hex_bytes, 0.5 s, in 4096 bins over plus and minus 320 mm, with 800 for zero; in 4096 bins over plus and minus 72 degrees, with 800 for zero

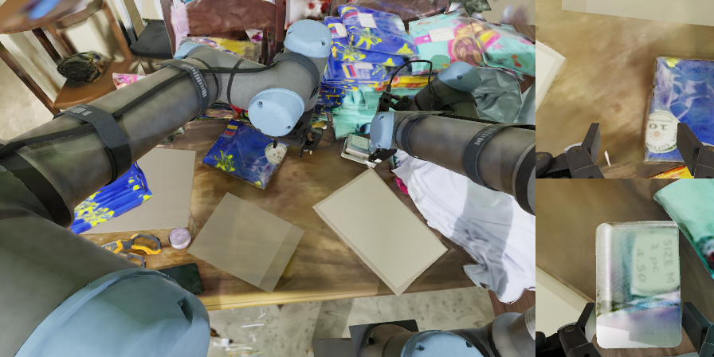R 348 703 501, -24 97 9, 34 0 94, 73. L 75 599 421, -1 100 -1, -93 0 36, 66. Camera 766, 3 87 48, 100 -4 0

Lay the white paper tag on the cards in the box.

7E980387A8008008005E9800800800800800800403
